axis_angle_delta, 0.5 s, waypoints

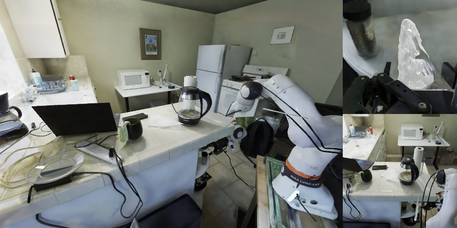R 463 -251 30, 66 59 -46, 67 -75 0, 79. Camera 269 674 771, 46 -79 -42, -86 -51 1

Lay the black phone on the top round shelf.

position: -2.1 -1.8 0.6; rotation: 0.96 0.24 0.16 0.1; gripper: 8.8
